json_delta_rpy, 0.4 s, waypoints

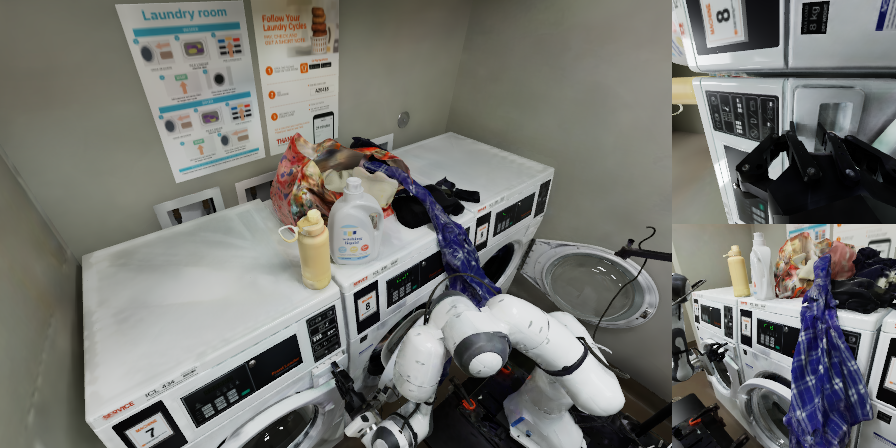R 471 414 -278, 99 -5 16, 16 0 -99, 37. Camera 13 742 752, 65 -48 -60, -59 -81 0

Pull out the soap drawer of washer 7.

{"arm": {"position": {"x": -71.4, "y": 3.2, "z": -1.7}, "rotation": {"roll": -0.4, "pitch": 0.9, "yaw": -0.1}, "grip": 0.00}}
